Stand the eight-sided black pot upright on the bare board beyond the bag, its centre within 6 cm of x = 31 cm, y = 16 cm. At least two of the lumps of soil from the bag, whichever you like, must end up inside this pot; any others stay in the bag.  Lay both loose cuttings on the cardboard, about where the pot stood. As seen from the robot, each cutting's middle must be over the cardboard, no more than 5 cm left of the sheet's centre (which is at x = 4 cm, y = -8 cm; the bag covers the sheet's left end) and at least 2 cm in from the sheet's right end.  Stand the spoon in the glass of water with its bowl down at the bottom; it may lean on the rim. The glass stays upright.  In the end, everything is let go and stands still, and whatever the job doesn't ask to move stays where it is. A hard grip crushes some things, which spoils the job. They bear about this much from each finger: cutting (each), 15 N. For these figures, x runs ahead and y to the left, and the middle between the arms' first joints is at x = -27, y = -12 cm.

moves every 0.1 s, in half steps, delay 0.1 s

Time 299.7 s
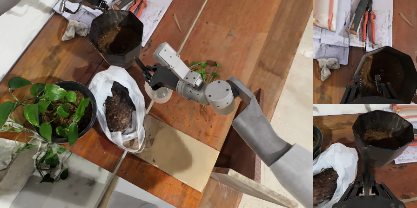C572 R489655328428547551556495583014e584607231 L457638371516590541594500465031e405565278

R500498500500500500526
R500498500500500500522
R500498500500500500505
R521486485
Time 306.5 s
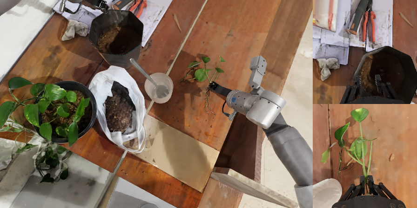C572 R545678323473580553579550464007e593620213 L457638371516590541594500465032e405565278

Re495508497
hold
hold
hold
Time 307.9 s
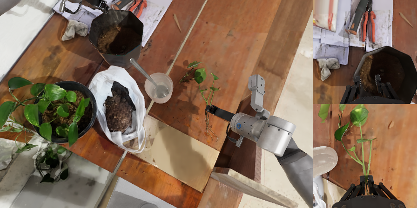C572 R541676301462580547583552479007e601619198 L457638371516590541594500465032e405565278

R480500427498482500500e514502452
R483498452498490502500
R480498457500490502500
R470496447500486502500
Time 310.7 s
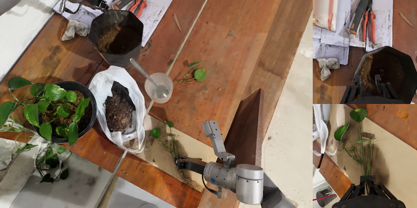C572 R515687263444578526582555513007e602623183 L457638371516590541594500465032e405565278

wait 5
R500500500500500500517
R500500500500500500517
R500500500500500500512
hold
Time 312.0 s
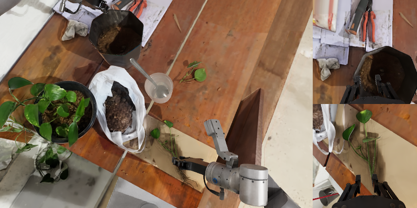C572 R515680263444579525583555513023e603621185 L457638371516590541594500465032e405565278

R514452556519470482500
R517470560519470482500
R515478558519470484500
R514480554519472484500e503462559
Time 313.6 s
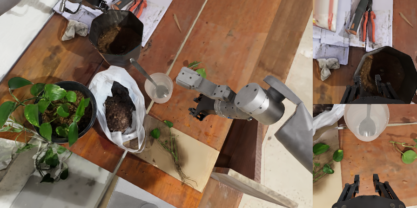C572 R528663303467590528546489588028e598587223 L457638371516590541594500465032e405565278

R518482553516472480500
R516480554517472482500
R518482553519470482500
R517482551518470480500
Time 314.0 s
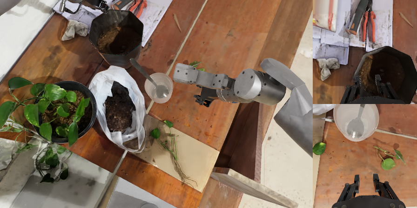C572 R531659315473590533520471594028e593579229 L457638371516590541594500465032e405565278

R515482552516472480500
R513480552517472482500
R515484552517472482500
R515486552517470482500
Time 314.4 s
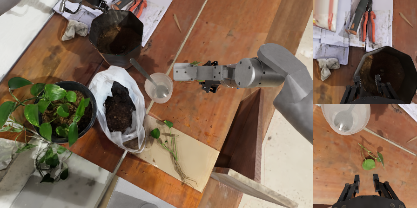C572 R534657324477589538498460592028e589575233 L457638371516590541594500465032e405565278

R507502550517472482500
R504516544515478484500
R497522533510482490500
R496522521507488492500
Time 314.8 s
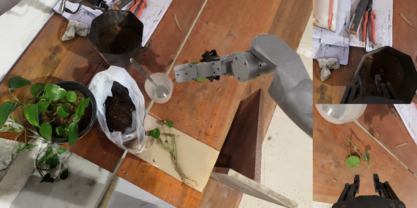C572 R536658333479588544476452585028e584575236 L457638371516590541594500465032e405565278

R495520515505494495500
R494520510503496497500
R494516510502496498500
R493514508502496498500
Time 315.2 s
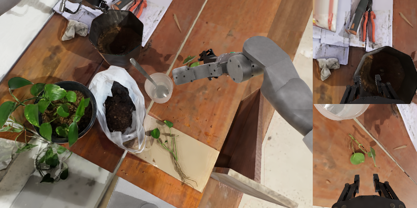C572 R535662336480587545471451582028e581577238 L457638371516590541594500465032e405565278

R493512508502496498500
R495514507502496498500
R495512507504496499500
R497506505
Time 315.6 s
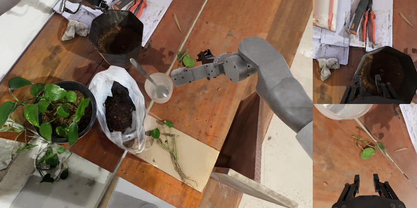C572 R534664338481587546467450580028e580579239 L457638371516590541594500465032e405565278

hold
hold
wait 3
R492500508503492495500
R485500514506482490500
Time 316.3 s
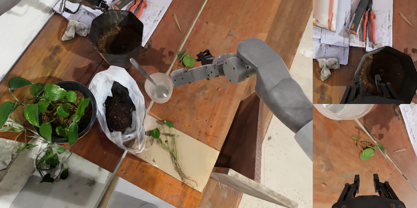C572 R534665338480586547466449579028e579579240 L457638371516590541594500465032e405565278

R477502517510474488500
R476500522512472487500
R475500524513470485500
R475500524513470485500
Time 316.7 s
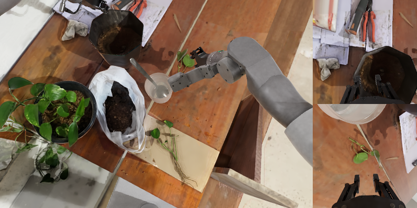C572 R529665343479584549445448565028e574579242 L457638371516590541594500465032e405565278

R475502524511470485500
R475502526511472485500
R477518527510480490500e468530513
R480532529507486492500e462544512
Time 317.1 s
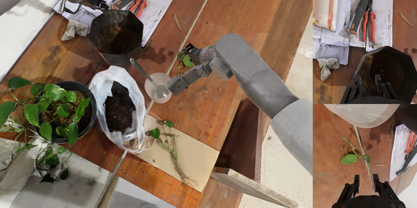C572 R525666347477582552430449550028e568580245 L457638371516590541594500465032e405565278

R480536523502494498500
R484530520
R491524514
R494522510
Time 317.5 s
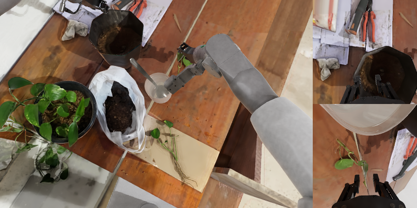C572 R522672352477582552426450546028e561587247 L457638371516590541594500465032e405565278

R495512505
R497504503
R498502502500500500481
R498502500500500500481
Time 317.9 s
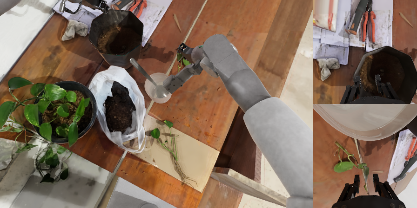C572 R522674353477582552427450546021e558590247 L457638371516590541594500465032e405565278

R498502498500500500487e502512498
Re503512497
hold
hold
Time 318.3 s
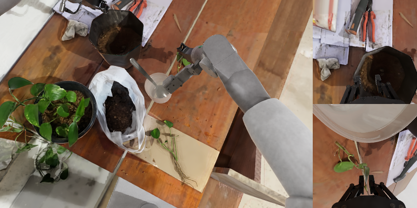C572 R521674353477582552427450546010e559591247 L457638371516590541594500465032e405565278

R502488502
R500474502
R500460502
R500454502
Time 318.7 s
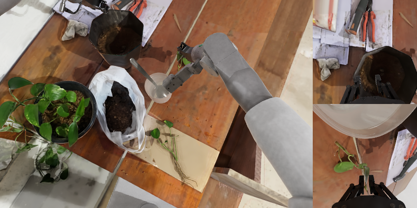C572 R521670353477582552426450546010e560589247 L457638371516590541594500465032e405565278

R502458502
R501464504
R500478502
R500490502
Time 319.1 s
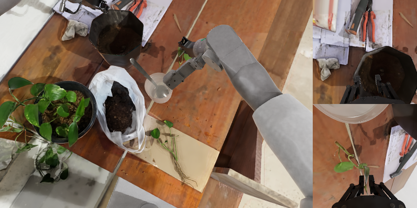C572 R521664353477582552426450546010e562586247 L457638371516590541594500465032e405565278

R500496502e506510499
hold
hold
hold
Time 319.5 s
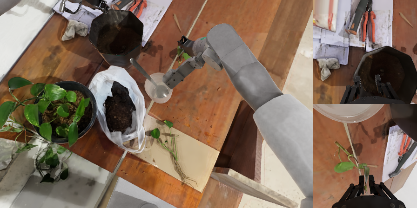C572 R521664353477582552426450546010e562586247 L457638371516590541594500465032e405565278

hold
hold
hold
hold
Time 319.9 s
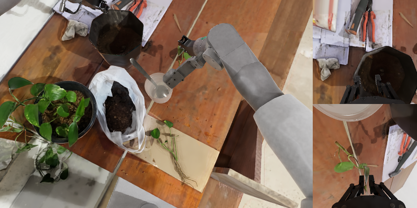C572 R521664353477582552427450546010e563586246 L457638371516590541594500465032e405565278

hold
R503500469500494500500
R505498439500488500500
R502496452500490500500
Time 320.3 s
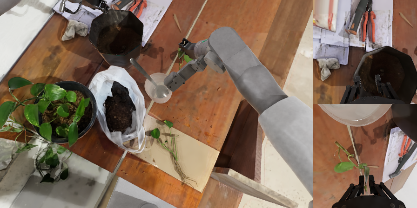C572 R522664347475582551425450544010e568585244 L457638371516590541594500465032e405565278

R500496451500490502500
R500496436502486502500
R507496427500486500500
R500496453500490500500
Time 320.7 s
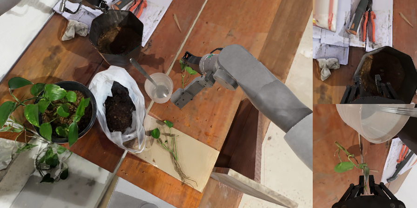C572 R523664338471582550422450538010e579581240 L457638371516590541594500465032e405565278

R500494455502490500500e538498475
R503494438502488500500e550496465
R502496424498486502500
R500496453500490502500
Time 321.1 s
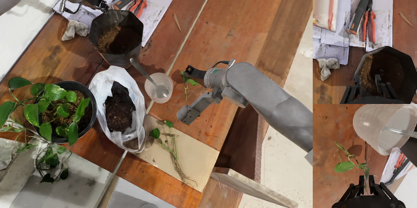C572 R524663324467582547419450531010e589580233 L457638371516590541594500465032e405565278

R502496454500490502500
R501496438500488500500
R504496425500486500500
R500496451500490502500
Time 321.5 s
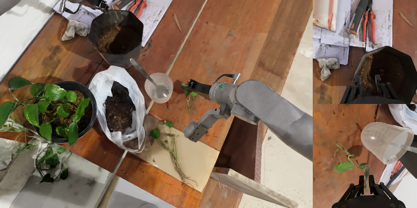C572 R525662313463582544417449524010e596578226 L457638371516590541594500465032e405565278

R502498452500490502500
R502496436502488500500
R504498423500486500500
R500496453500490502500
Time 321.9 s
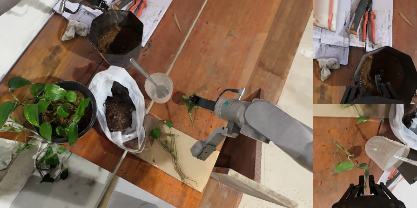C572 R526662302459581542416449517010e601576219 L457638371516590541594500465032e405565278

R502496452500490502500
R502496436500488500500
R504498423500486500500
R500496453500490500500e519508465
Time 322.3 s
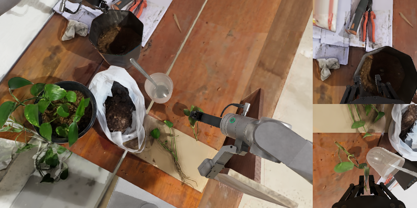C572 R527661290456581539415449510010e606576212 L457638371516590541594500465032e405565278

R500496451500492502500e519510463
R500496436500488502500
R501498422498484502500
R500496453500492502500
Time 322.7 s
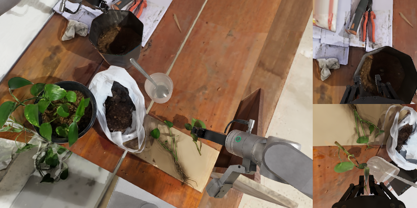C572 R527661279453581535414448503010e610576203 L457638371516590541594500465032e405565278

R500502453500492502500
R503506438500488500500
R504508432500486500500
R500504455500490502500
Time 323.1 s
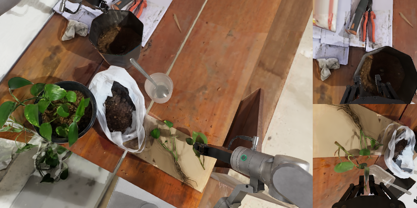C572 R528662268450581532414448497010e613577196 L457638371516590541594500465032e405565278

R497518478
R496530491
R496534493498498500500
R497528495
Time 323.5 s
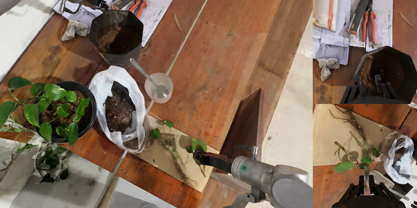C572 R528665265449580531415448495010e614578193 L457638371516590541594500465032e405565278

R497522497e500518502
R497518497e500518500
R499514496500498500500
R500512498
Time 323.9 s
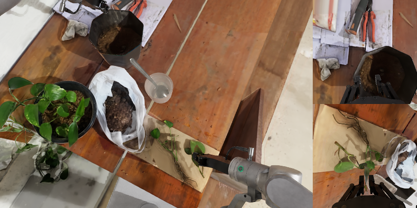C572 R528670265449581530415448494010e613581194 L457638371516590541594500465032e405565278

R498512500
R496516499
R498510498
R498504498
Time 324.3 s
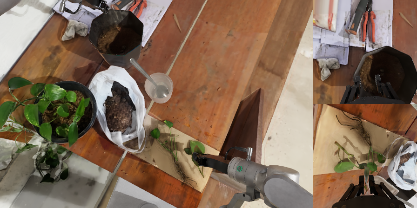C572 R528672265449581530415448494010e613582195 L457638371516590541594500465032e405565278

hold
hold
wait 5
R500500500500500500518
R502500500500500500518
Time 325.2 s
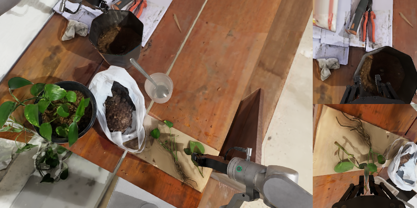C572 R528672265449581530415448494012e613582195 L457638371516590541594500465032e405565278

R502500500500500500513
hold
R511486495
R518472490
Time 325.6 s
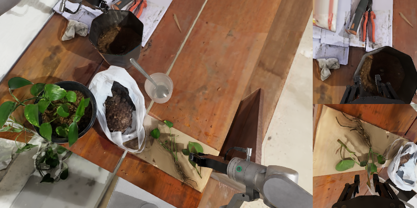C572 R529672264449581530415448494027e614581193 L457638371516590541594500465032e405565278

R523456485
R529448483
R528436488
R525426491
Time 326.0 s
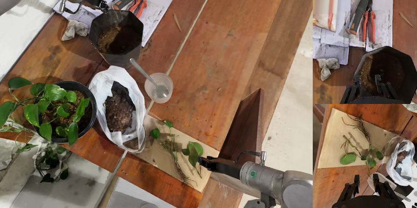C572 R534664261449581529415448494027e615579186 L457638371516590541594500465032e405565278

R514426497
R505432503
R498460502
R500484502
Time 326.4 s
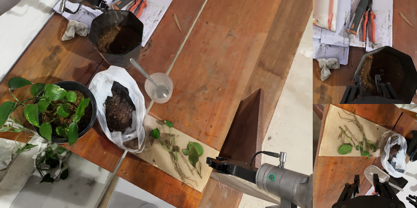C572 R536650261449581530415448494027e615576179 L457638371516590541594500465032e405565278

hold
hold
hold
hold
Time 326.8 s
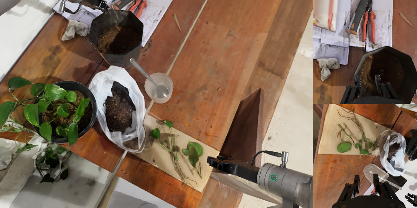C572 R536650261449581530415448494027e615575179 L457638371516590541594500465032e405565278

hold
hold
hold
hold
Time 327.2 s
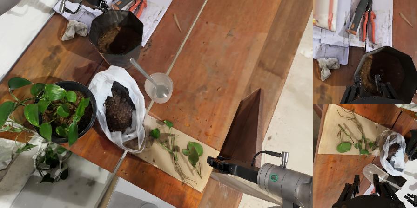C572 R536650260449581530415448494027e615575179 L457638371516590541594500465032e405565278

hold
hold
hold
hold
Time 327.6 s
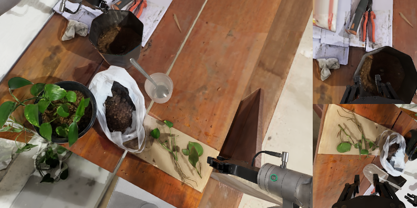C572 R536650260449581530415448494027e615575179 L457638371516590541594500465032e405565278

done
